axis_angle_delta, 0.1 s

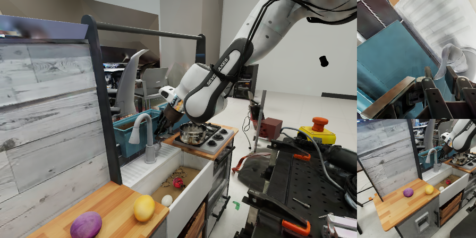R 789 -82 209, 56 10 -82, -71 58 -41, 25. Camera 299 455 542, 55 -76 -34, -81 -58 0

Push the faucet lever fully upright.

position: 0.4 -0.5 -0.1; rotation: -0.77 -0.02 0.64 0.3
